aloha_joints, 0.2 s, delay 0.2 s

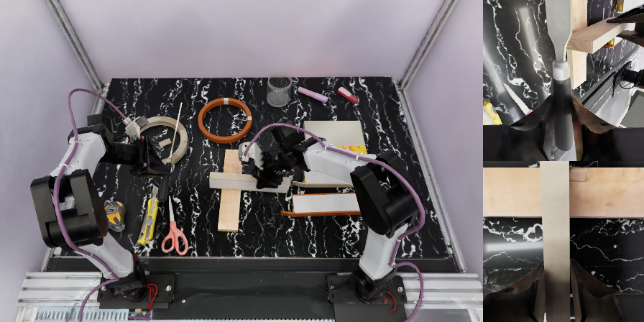R joints 32 106 66 -22 -36 -46, 300 -25 55, 2 70 -71, 100 -4 -1, 24. L joints 13 94 66 -53 51 8, 296 245 131, 26 -73 -63, -10 -67 74, 19. Camera -174 7 949, 52 2 -85, 1 -100 -2
[0.223, 1.648, 1.144, -0.928, 0.888, 0.141, 0.22, 0.550, 1.842, 1.145, -0.391, -0.628, -0.811, 0.27]

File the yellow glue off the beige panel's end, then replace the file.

[0.245, 1.704, 1.274, -0.953, 0.480, 0.216, 0.00, 0.530, 1.782, 1.181, -0.496, -0.633, -0.825, 0.69]
